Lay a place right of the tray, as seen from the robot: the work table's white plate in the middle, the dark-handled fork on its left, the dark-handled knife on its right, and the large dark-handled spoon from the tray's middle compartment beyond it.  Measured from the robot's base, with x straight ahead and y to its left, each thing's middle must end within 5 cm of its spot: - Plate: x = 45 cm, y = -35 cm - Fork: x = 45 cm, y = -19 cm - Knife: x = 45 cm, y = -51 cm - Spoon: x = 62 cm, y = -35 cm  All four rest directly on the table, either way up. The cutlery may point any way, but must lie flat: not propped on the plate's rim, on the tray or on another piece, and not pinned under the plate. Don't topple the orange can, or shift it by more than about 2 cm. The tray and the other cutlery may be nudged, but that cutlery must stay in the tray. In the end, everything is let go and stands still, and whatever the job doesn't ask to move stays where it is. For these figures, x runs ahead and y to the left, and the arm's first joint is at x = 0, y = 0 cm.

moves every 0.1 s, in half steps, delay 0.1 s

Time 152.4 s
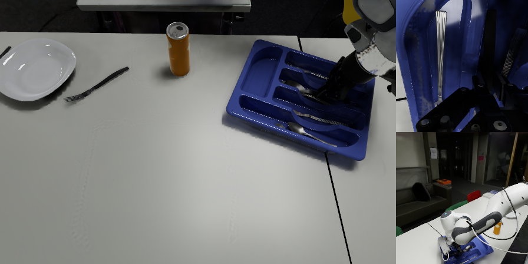C564 R587647355482597515471509405020e532532431

R498520490
R498518490
R498518490
R498518490
R498518490
R498518490
R497518492
R497518492
R497518492
R497520492499500501495
R497520492499500501495
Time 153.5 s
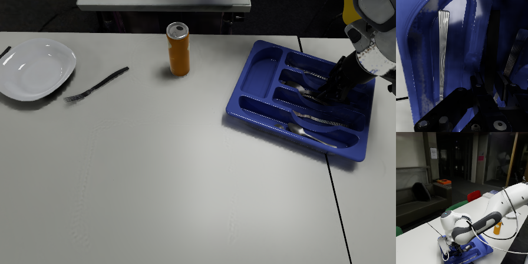C564 R587647355482597515472509404022e532532431

R497520492
R500518492
R501518493
R501518493
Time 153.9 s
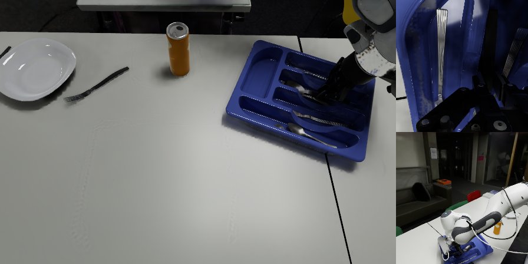C564 R586647354482597515472509405017e532532431

R501518493
R501518493
R501518493
R501518493
R501518493
R501518493
R499502499
R497488503
R496468504
R495448506
R495424506
R493404507
R495414509494500503500
R493434510492502506500
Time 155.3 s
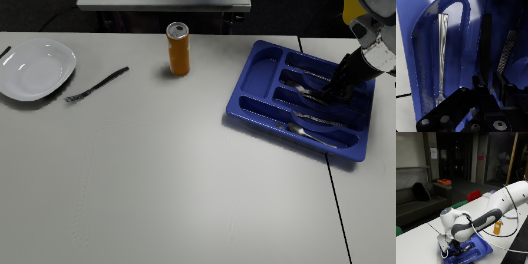C564 R588642353484598513472508404017e531529432

R491454513489502506507
R492470512488504507507
R489476512489504506505
R486476509493504507500
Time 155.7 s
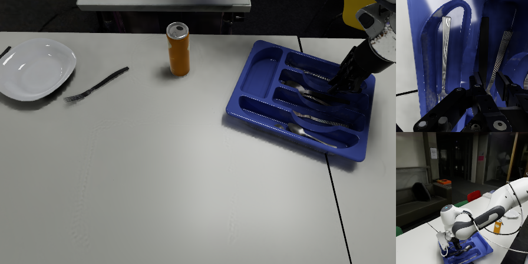C564 R589638353485598510472505404024e531526434

R485472508495504506500
R485470505495504506500
R486470506495504506500
R488470507496504507500
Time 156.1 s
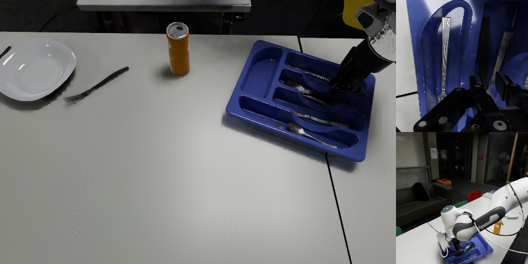C564 R589638353485598509471504404024e532525434

R489474509497502506500
R492482509
R493490507
R493498504
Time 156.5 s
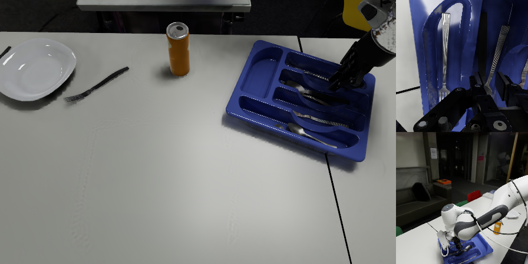C564 R588635354483598507470501404024e532523436

R496502502
hold
hold
hold
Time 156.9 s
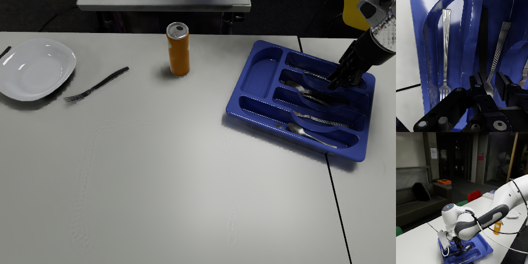C564 R587635354482598507470502405024e531522436

hold
R503500497
R504500496
R504500496
R504500496
R504502496
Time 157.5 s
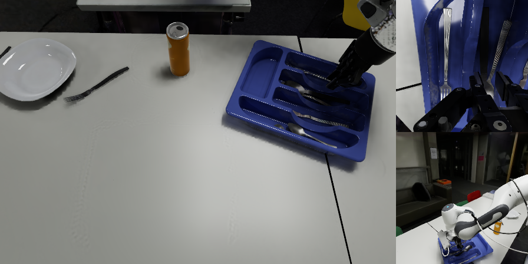C564 R587635354482598508470502405024e531522436

R503504497
R501504496
R500506497
R500506497
R500504497
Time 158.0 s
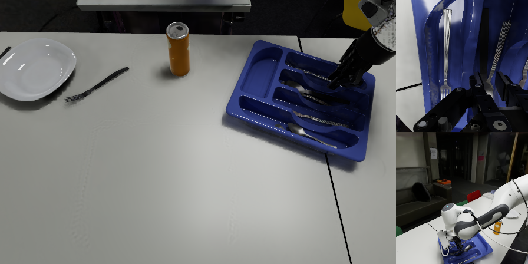C564 R587634354482598508470502405024e531522436

hold
hold
hold
hold
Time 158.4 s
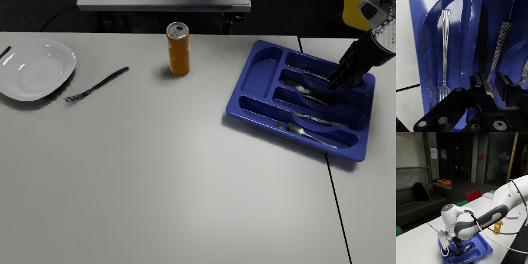C564 R587635354482598507470502405024e532523436

hold
R490510505500500500495
R482520508500500500495
R478534509
R475544509
R483550503
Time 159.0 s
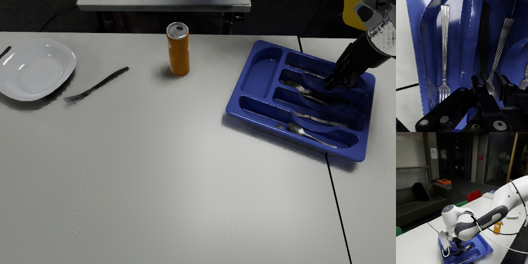C564 R585637355481598508470502405019e532523436

R490552502
R497546500497498494500
R503540500498498493500
R506530500498498493500
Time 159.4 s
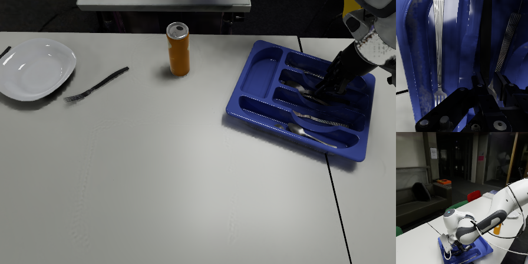C564 R583644355479598508470501405019e532525435

R507520501498500493500
R509516503498500493500
R509514503500500494500
R509516503500500494500
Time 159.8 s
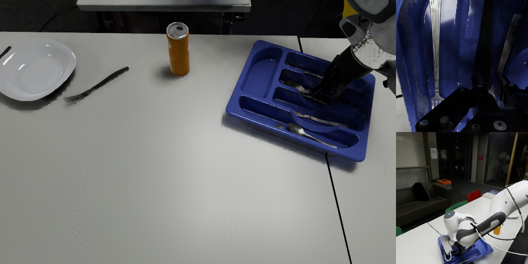C564 R583646354480598507470501405019e533526435

R509520503500500494500
R509520503500500494500
R509520503500500494500
R509520503500500494500
R509520503500500494500
R509518503500500494500
R509518503500500494500
R509518503500500494500
R509518503500500494500
R503504503500500494500
R499488504500500494500
R499468504500500494500
R497448506500500494500
R496424507
R493408510
R503430511504500501500
R515458511506500508500
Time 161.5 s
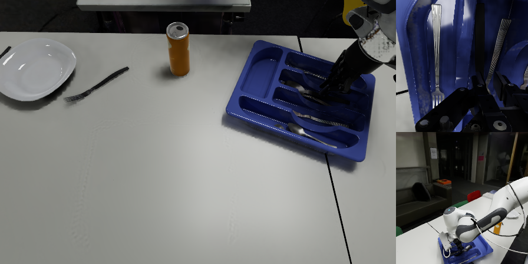C564 R585639353482598506470501405019e532524435

R521484506506498511500
R528500499503500514500
R523508496500500511500
R514508494500502508500
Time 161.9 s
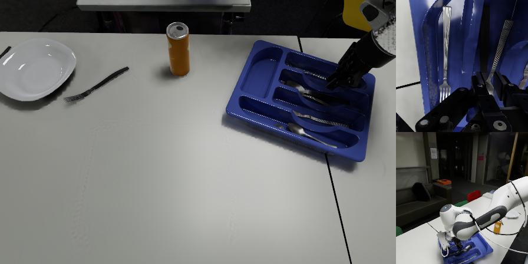C564 R587636354479597510471503404019e532525435

R508502494497502506500
R503496494
R500490494
R497488497
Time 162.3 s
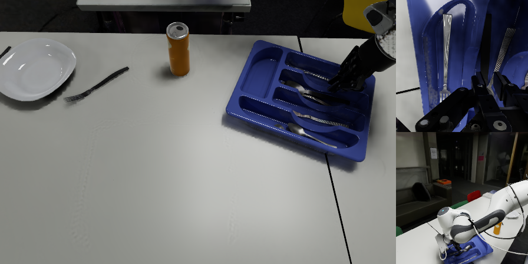C564 R589638354477597510471503404019e533529434

R497490497
R497494500
hold
hold
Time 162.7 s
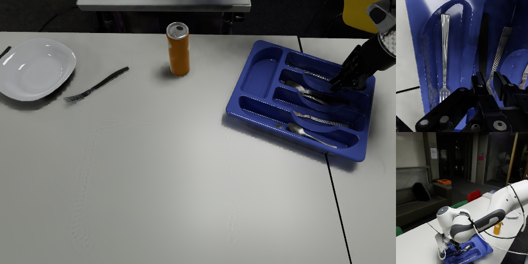C564 R589636353476597509470502405019e533529434

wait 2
R487512505
R478522509
R476540508
R482552505
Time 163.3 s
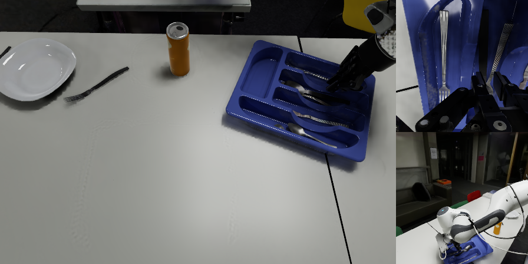C564 R587638354475596510469502405019e533530434

R493552502
R501550499
R506536497
R508522497
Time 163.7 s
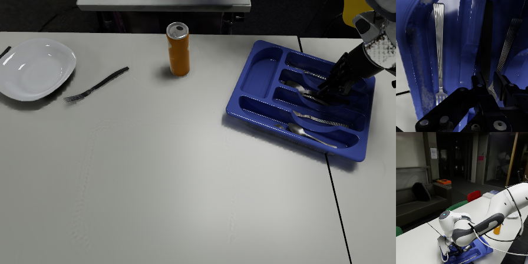C564 R585644354474596510469502405019e534531434

R511512497500498494500
R511506497500498494500
R510506498
R508506500
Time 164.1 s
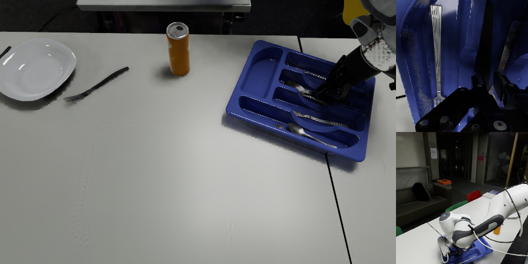C564 R585646354474596509469501405019e534532433

R506506503
R503504503
hold
hold
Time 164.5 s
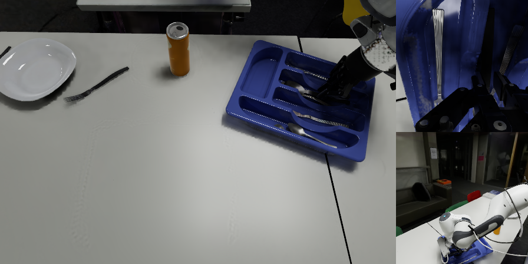C564 R586646354475596509470501405019e534532433

R500504500
R500508500
R500512500
R500514500
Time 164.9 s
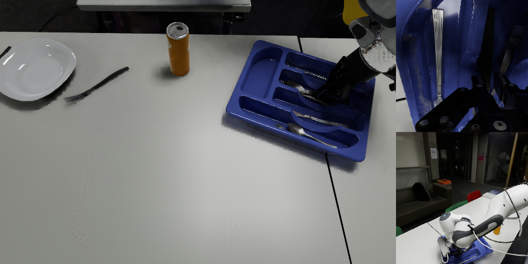C564 R586647354476597510470502405019e534532433

R500516500
R501520499
R501520499
R501518499
R501518499
R501518499
R501518499
R501518499
R501518499
R501518499
R500520497
R498520496
R500520494497500500495
R498520493497500500495
R498520493
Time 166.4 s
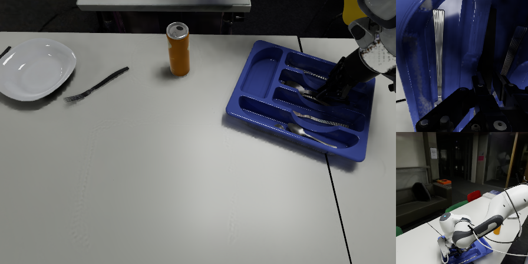C564 R586647354476597510470502405016e534533433

R497518497
R497518497
R497518497
R497518497
R497518497
R497518497
R497518497
R497518497
R497518497
R497518497
R497518497
R497518497499500501486
R497518497499500501486
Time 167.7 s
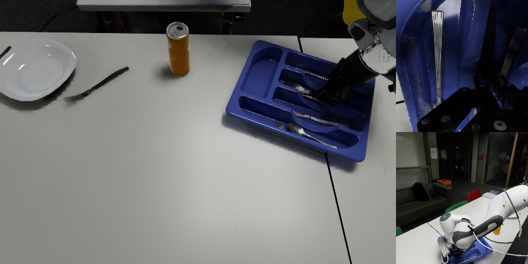C564 R586648354476597510470502405014e534533433

R497518497499500501486
R497518497
R497518497
R497518497
R497518497
R497518497
R497518497
R497518497
R497518497
R497518497
R499510499
R499500501
R499494501
R497488503
R497478503
R496470504
R496456504
R496446504
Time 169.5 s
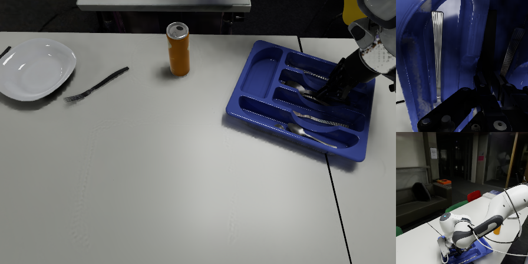C564 R586647354477597509470502405014e534532433

R493432507
R488420510
R482406513503500506490
R478394515502500507490
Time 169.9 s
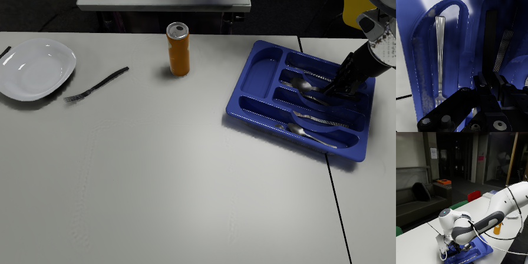C564 R588640352479597508470502405014e533529434

R476404516502500507490e495446531
R475418518502500510490e498452531
R478446521503500508490
R481468520503500508490
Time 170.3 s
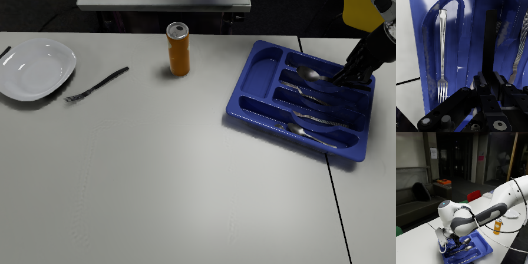C564 R588628352479597508470501404014e532524435

R482482519503500506490
R481486518503502506490
R482484516503502506490
R484482515
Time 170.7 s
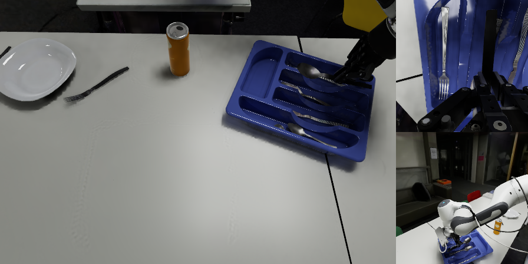C564 R587627352478597508471502404014e532523436

R486484515
R492486512
R495492509
R496498504
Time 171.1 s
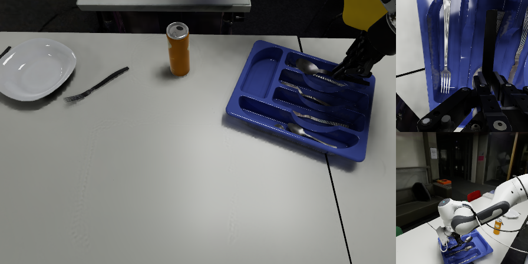C564 R586625354476597509470502405014e532522437

hold
hold
R503502497
R503502497
